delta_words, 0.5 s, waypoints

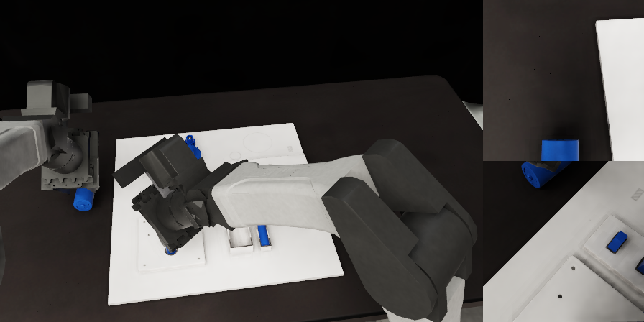R -117 661 468, -50 75 43, 65 0 76, 14. L -290 663 579, -4 82 57, 100 0 7, 45. Camera 706, 0 71 70, 100 0 0

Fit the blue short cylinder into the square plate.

R close 14 L left 1 down 15 away 10 tipaway 1 open 1
